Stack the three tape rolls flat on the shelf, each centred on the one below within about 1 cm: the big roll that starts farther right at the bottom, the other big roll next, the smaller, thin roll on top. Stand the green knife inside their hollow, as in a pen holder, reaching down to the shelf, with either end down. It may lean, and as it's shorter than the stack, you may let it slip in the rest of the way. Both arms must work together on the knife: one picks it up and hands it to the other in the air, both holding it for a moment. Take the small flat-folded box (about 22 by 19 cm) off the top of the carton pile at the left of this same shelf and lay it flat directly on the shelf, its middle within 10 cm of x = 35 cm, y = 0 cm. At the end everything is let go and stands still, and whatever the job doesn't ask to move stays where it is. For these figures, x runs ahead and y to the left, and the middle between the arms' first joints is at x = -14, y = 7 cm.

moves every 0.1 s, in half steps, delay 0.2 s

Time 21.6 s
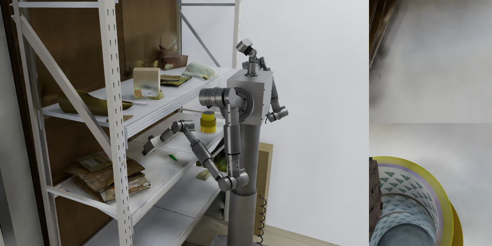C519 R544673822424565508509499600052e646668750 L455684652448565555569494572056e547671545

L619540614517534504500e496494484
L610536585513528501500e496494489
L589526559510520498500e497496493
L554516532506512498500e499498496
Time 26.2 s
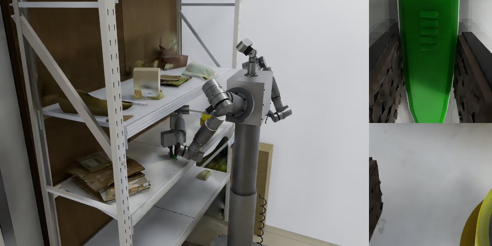C519 R541675796421558481489517598052e649665742 L485714697497600507587499550020e501663606

L500484504514500507500e496508469
L499478513523498514500e502514456
Re508498510 L499482509520498513500
Re508498510 L501484508520498511500
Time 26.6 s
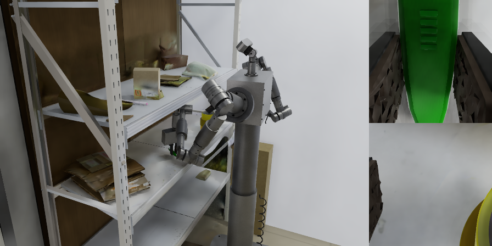C519 R541675796421558481489517598052e649665742 L485709698491598519587499550020e501665599

L501478513523498514500
L501482508518500512500
L501482508520500513500
L501478513526498516500
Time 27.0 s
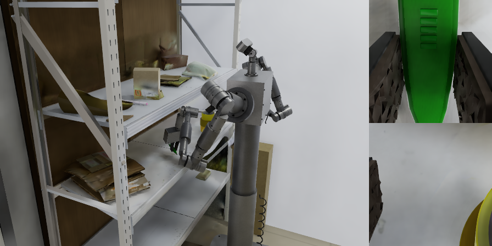C519 R541675796421558481489517598052e650665742 L485704701481592534586499551020e504668591

L503484507520498511500
L501484508518500512500
L500480511521500515500
L501482508520498511500
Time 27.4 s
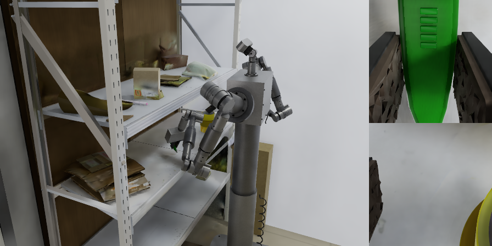C519 R541675796421558481489517598052e650665743 L485700704472583548586499552020e507671583

L503484507517498510500
L501484508518500512500
L501486508517500510500
L500488506515498509500
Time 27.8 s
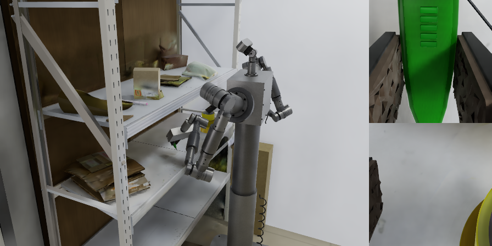C519 R541675796421558481489517598052e650665743 L485696706464572559585500552020e510672576

R499490496 L501482508518498512500
R494480491 L503478512523500514500
R494482490 L502484510518500512500
R494482490 L501484508518498512500
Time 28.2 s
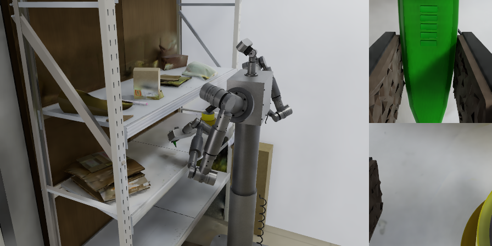C519 R541674796421558481489517598052e651665743 L485692708458562566585500553020e513673571

R493478488 L503476512523498514500
R494482490 L504482509520500513500
R498492494 L501494502509500507500
hold
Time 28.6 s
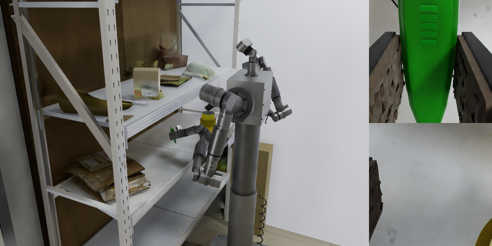C519 R540669794420557481489517598052e650665744 L485686711452544576584499554020e518673565

hold
hold
R489502494498498501500e496504506
R459506473491494506500e484510509
R419508444485490510500e469516508
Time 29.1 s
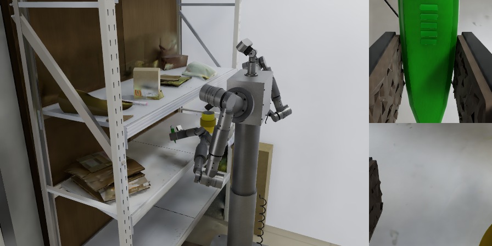C519 R539668793420557481489517598052e649666744 L485686711451541577584500554020e520674563

R386510410479484513500e456522509
R366508377476480514500e446524511
R361506347475476512500e442524511
R367504325478474511500e439522509
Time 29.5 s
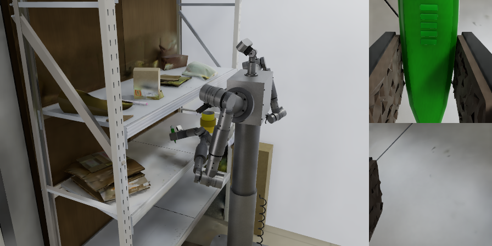C519 R521671778419548467478528594052e643669746 L485686711451541577584500554020e520674563

R384502314481472507500e439520509
R408502315487472505500e444518510
R433502333493476503500e452512509
R458502368496482501500e464508506
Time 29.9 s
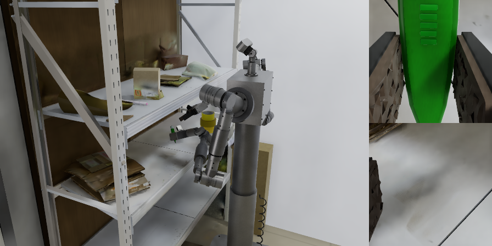C519 R495672742425537445460540582052e631674748 L485686711451541577584500554020e520674563

R479502422498488501500e478504505
R492502471e493502503
R498500494
hold
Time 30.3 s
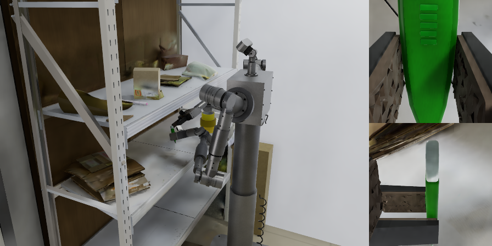C519 R487673719431534436450542576052e624675749 L485686711451541577584500554020e520674563

hold
hold
R493504492500500500474
R485508484500500500474
R486506486500500500490
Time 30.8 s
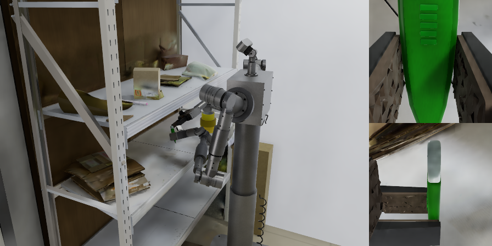C519 R487673719431534436450542576044e623675749 L485686711451541577584500554020e520674563

R487504484
R484506481
R488506486
R486506486
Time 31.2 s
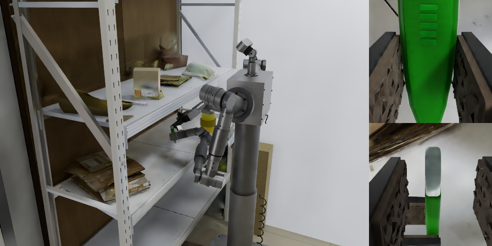C519 R484674716431534436450542576028e621676748 L485686711451541577584500554020e520674563

R482508481
R487506484
R495502493501500502479e500502511
R499500498501500502479e503502514
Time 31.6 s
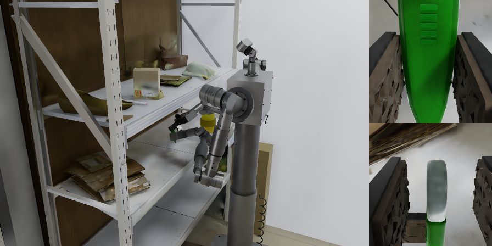C519 R481676713431534436450542576028e619676747 L485686711451541577584500554020e520674563

R500500500500500500494
hold
hold
hold
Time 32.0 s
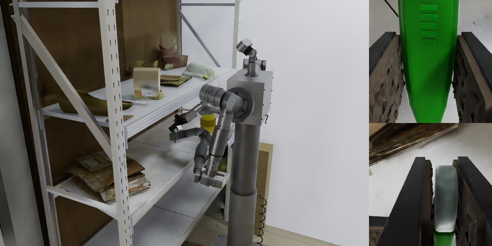C519 R480676712431534436450541576008e619676748 L485686711451541577584500554020e520674563

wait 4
L500500500500500500526
L501500502500500500526
L500500500499500498510
hold
hold
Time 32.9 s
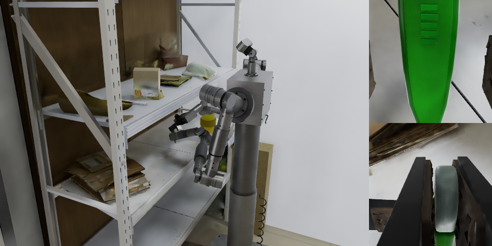C519 R480676712431534436450541576007e619676748 L485687711451542576584500554045e520674563

hold
R498490505 L501500502500500500533
R495478509 L500500500500500500533
R494472511 L500500500500500500515
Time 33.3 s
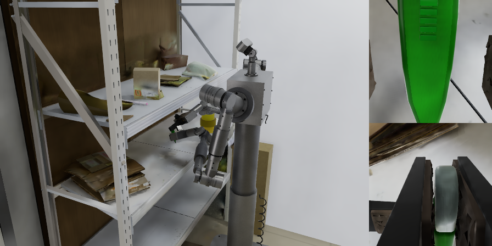C519 R480676712431534436450541576007e619676748 L485687711451542576584499554054e520674563

R494472511
R494474511501502502500
R493474509
R494480507
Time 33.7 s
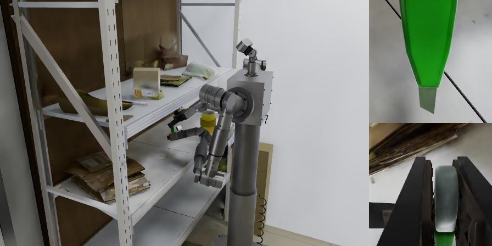C519 R479670714431534436450542576007e616676750 L485687711451542576584499554078e520674563

R495480509507502506500
R498476512511504511500
R498474512510506513500
R497482510508504510500
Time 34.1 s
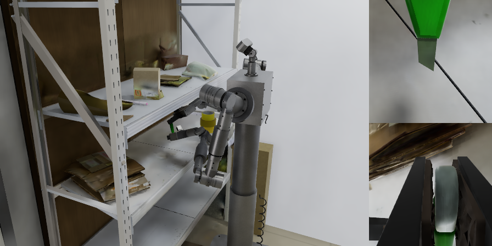C519 R478665716429533438450538578007e615676751 L485687711451542576584499554078e520674563

R497482510508504510500
R497476510510506513500
R500478511510506513500
R499482509509504511500
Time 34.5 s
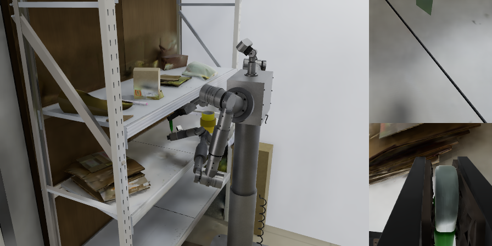C519 R477661718424531443450528582007e616676751 L485687711451542576584499554078e520674563

R499484509508504510500
R499484509507504508500
R499486507507504508500
R498488505506504509500
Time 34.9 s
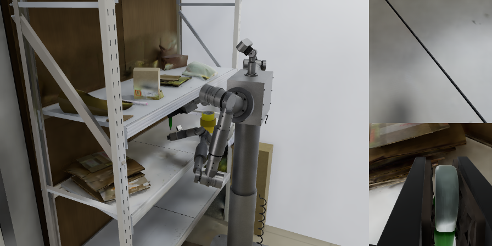C519 R477657720420528448451519585007e619676750 L485687711451542576584499554078e520674563

R500488504505504507500
R500490506505502507500
R500492504504502505500
R499486507507504508500 L504490494
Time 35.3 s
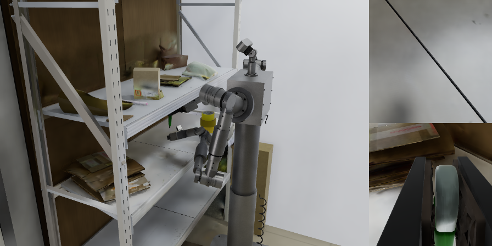C519 R477654722417526451453512587007e621676750 L485687711451542576584499554078e520674563

R498476512510506513500 L507480491
R499474513510506515500 L507474491
R499484509508504510500 L504484494
R501494502 L501494497
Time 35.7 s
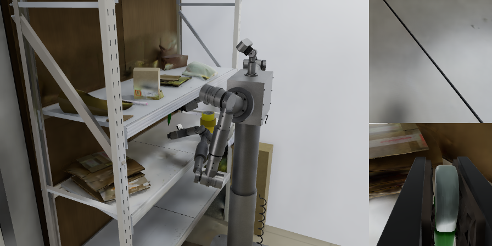C519 R476650723413522455455503589007e622676750 L486683710451542576584499554078e520673563

hold
hold
hold
R501502513499502498500e503500497
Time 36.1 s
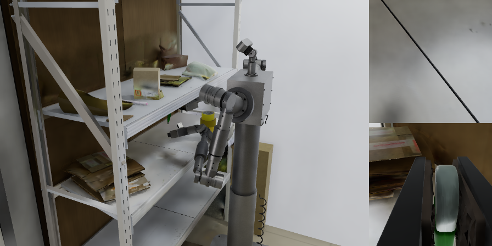C519 R476649724412521457456500590007e624676750 L486682709451541577584499554078e520673563

R506510543497506497500e510496492
R517518584493510494500e523494487
R534526622491512493500e532490483
R552528651489516494500e539488480
R573530671489520494500e545484478
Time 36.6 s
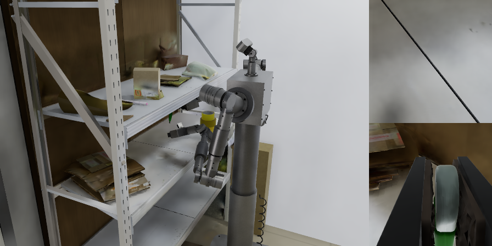C519 R479652737411522461461503592007e627675748 L486682709451541577584499554078e520673563

R597526681490522497500e548482474
R620518680496522500500e550478473
R638510671500522500500e548476474
R649500651503522503500e547476477
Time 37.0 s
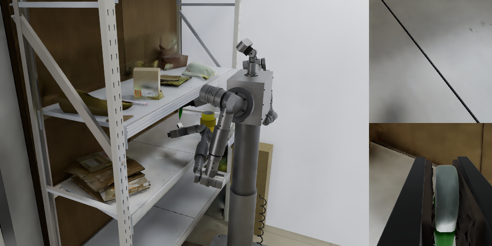C519 R496657773407522472474510596007e636671744 L486682709451541577584499554078e520673563

R651490629508520503500e545476478
R641482603510516503500e538478482
R621478576512514502500e531480485
R592480551511510500500e525484488
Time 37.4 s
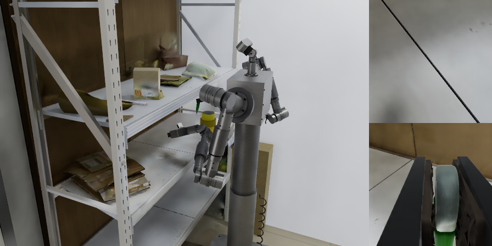C519 R523656800403521485486506599007e645667739 L486682709451541577584499554078e520673563

R555488530506506500500e515490494
R522494511e506496498
R504498500
hold
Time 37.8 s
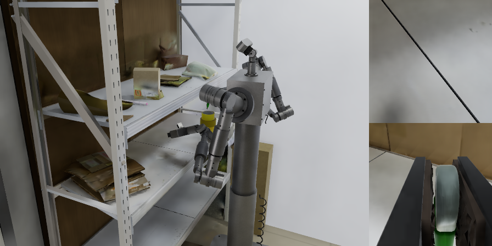C519 R543652812403521494494499600007e650664737 L486682709451541577584499554078e520673563

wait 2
R498508501 L494498490497500503500
R498516501501500497500 L487496479494502507500
R498516501 L485498480493502505500
R497516499500500496500e517492506 L485498480493500505500
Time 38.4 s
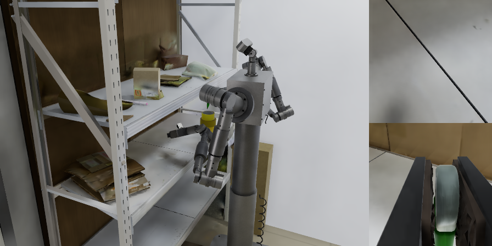C519 R543653812403522494494499600007e650663737 L485682708450542576584502554078e519673562

R497518499e523492508 L485496478494500507500
R500516500500500496500 L486496482494500507500
R500516500 L486496482493500505500
R500518500500500496500 L485496478493500505500
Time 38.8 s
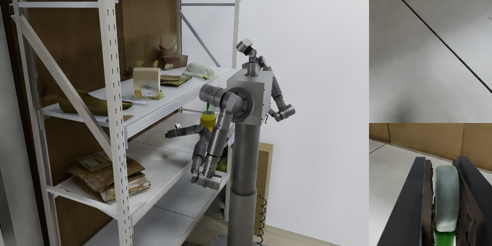C519 R542657812403524494493499600007e652662737 L483682703449544574584508553078e516672559

R498516501 L485496480495500504500
R498516501500500496500 L485496480494500507500
R498518501e518494508 L485496478494502507500
R498516501500500496500e521492509 L488496481493502505500
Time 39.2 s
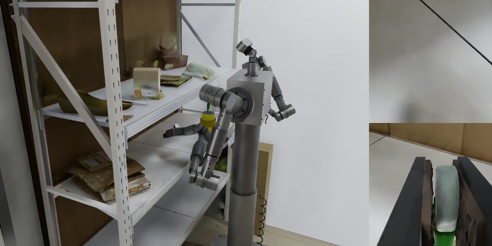C519 R542659811404526494493499600007e652662737 L480681700448545573584512553078e514671557

R500516500 L487496479493500505500
R499516498500500496500 L485496478494500507500
R498516501 L485498480494500507500
R498516501499500496500 L485496480493500505500
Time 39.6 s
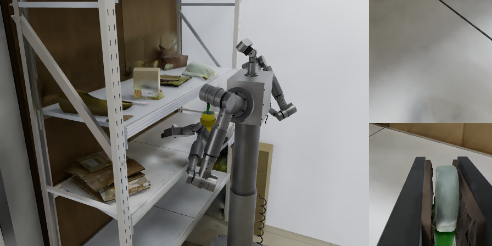C519 R542663811405529494493499600007e655661738 L477680695446546571584520551078e512670554

R498518501500500496500 L485496478493500505500
R497516499 L486496482496500506500
R497516499500500496500e513494506 L486496482494500507500
R498518501e515494509 L485496478493502505500
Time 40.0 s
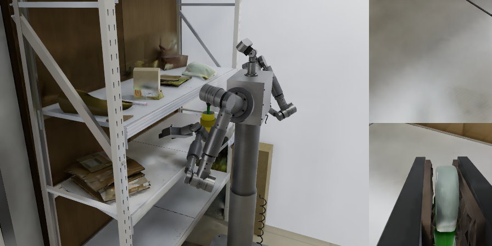C519 R542667812405532494493499600007e655661738 L474679691444547569583525550078e509668551

R499516498 L487498479495502504500
R500516500500500496500 L485498478494500507500e500496485
R498518501 L485498478492500507500e499496487
R498516501500500496500 L486498482493500505500
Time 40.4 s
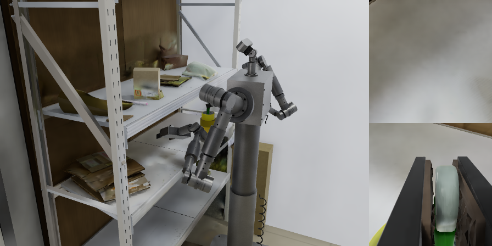C519 R541670811406534494493499600007e657661739 L471678687443547567582531548078e507666548

R498516501 L485496480495500504500
R497518499500500496500 L485496478494500507500
R499516498 L488498481494500507500
R499514498500500496500 L488500481493500505500
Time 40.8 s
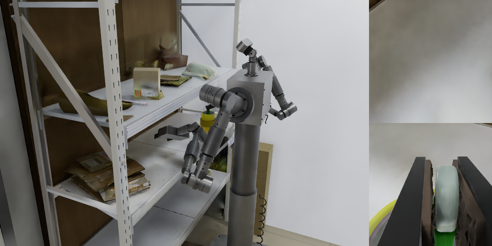C519 R541673812407537494493499600007e657661739 L468678683441548565581537546078e506665545

R498518501 L485498478493500505500
R498516501501500497500 L486498482495500504500
R498516501500500496500e507498508 L485498480494500507500
R498518501e507498508 L484500476492502507500
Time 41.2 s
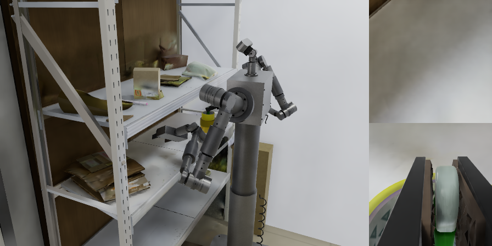C519 R541677812408540494493499600007e657661739 L465677679439548563579542545078e505663543

R498514501500500496500 L488500481493502505500
R497516499 L486500482493500505500
R497518499500500496500 L485500478494500507500
R500516500 L486500482496500506500
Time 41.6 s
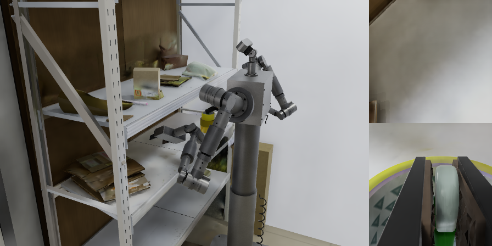C519 R540680812409542494493499600007e658661740 L462677674437548561577548542078e503661539

R500506500499500498513 L488500481493500505500
R500502500500500500513 L485498478491500506500
R500500500500500500505 L486500482493500505500
L486500482496500506500
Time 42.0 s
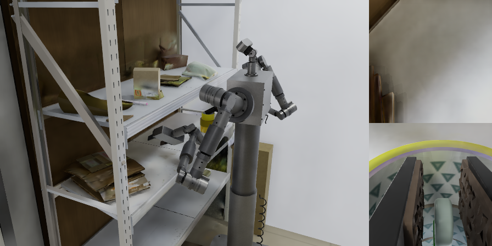C519 R540683812410544494494500600017e658661740 L460677670435549559575553539078e502659537

L485500478494502507500
L489502483493502505500
L489500483493500505500
L485500478494500507500
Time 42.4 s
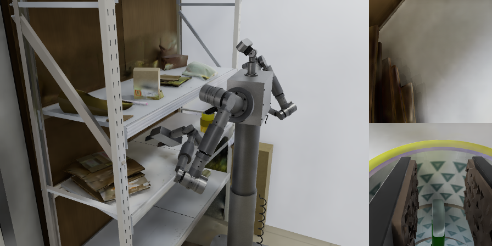C519 R540683812410544494494500600020e658661740 L456677666434548557573558536078e500657533

L488500481496500506500
R500490500 L488502481494500507500
R502482499 L485502478492500507500
R502484499 L489500483493500505500
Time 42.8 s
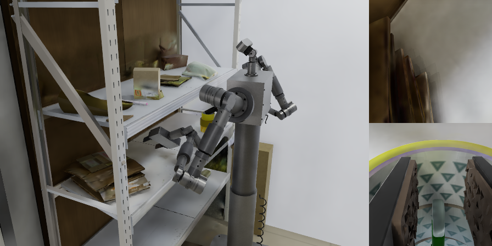C519 R540682812410544494494500600020e658661741 L454677662432548555571562534078e499654530

R503484501 L489500483493500505500
R503480501 L485500480494502507500
R503484501 L486502482495502504500
R504486500 L486502482493500505500
